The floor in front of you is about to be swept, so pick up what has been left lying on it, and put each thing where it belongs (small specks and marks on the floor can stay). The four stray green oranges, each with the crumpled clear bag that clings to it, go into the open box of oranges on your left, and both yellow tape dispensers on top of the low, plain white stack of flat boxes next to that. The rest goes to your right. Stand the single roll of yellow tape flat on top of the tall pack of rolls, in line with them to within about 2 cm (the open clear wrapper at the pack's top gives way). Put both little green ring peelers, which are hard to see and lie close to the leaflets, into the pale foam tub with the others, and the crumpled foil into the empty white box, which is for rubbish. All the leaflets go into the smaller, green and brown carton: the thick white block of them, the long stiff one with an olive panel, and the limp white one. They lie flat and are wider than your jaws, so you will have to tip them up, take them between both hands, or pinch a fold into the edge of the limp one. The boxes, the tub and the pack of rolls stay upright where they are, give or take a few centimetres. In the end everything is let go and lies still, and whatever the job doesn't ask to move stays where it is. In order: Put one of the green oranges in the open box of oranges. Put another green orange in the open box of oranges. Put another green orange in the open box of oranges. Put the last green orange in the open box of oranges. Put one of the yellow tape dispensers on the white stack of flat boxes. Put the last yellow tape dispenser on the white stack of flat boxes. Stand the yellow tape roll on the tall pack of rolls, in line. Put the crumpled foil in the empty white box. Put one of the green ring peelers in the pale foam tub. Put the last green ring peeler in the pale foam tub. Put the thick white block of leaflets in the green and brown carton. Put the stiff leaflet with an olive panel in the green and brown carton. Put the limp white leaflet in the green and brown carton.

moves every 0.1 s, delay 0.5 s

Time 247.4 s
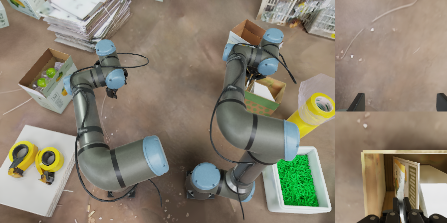C562 R604761432500600500588500453008 L436754414500600500544500590088

hold
hold
hold
hold
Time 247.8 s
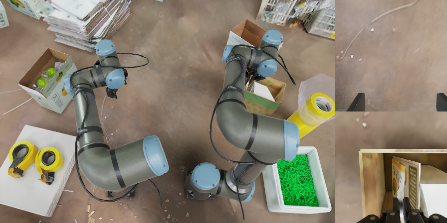C562 R604761432500600500588500453008 L436754414500600500544500590088

hold
hold
hold
hold
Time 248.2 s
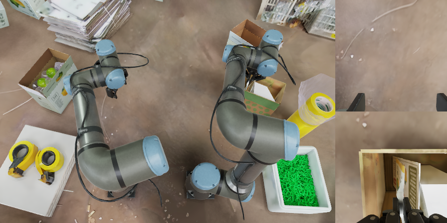C562 R604761433500600500588500453008 L436754414500600500544500590088

hold
hold
hold
hold
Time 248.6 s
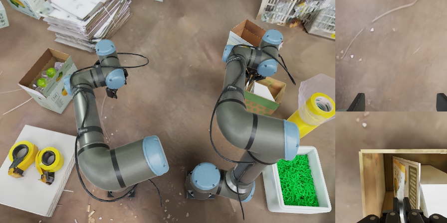C562 R604761433500600500588500453008 L436754414500600500544500590088

hold
hold
hold
hold
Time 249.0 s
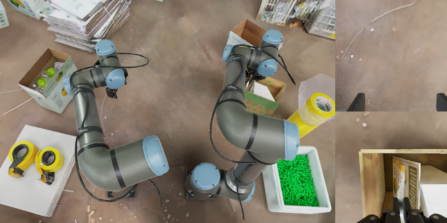C562 R604761433500600500588500453008 L436754414500600500544500590088

hold
hold
hold
hold
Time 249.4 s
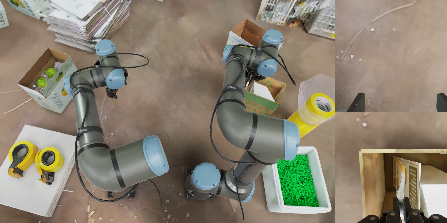C562 R604761433500600500588500453008 L436754414500600500544500590088

hold
hold
hold
hold
